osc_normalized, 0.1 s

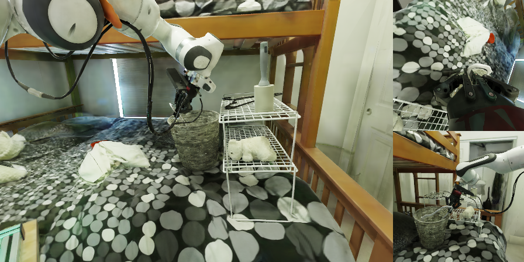R 656 248 318, -22 49 -84, 17 87 46, 12. Camera 217 -476 507, 57 76 -30, 80 -61 -1

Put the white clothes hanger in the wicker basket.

[0.000, 0.000, 0.000, 0.000, 0.000, 0.000, 0.18]
